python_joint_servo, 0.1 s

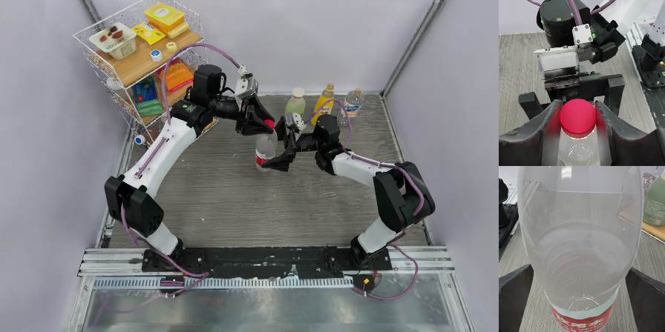R joints 24 93 51 41 -69 -1, 287 2 234, -7 100 0, 100 7 -1, 87. L joints -26 92 94 -24 68 21, 290 -7 371, -11 -98 -14, -99 11 0, 31. Camera -180 43 959, 50 1 -87, 0 -100 -1
right.servo_j([0.420, 1.627, 0.885, 0.722, -1.211, -0.013])
right.gripper.move(0.087)
left.servo_j([-0.460, 1.611, 1.635, -0.423, 1.193, 0.367])
left.gripper.move(0.031)

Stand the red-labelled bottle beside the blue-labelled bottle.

right.gripper.move(0.084)
left.gripper.move(0.000)
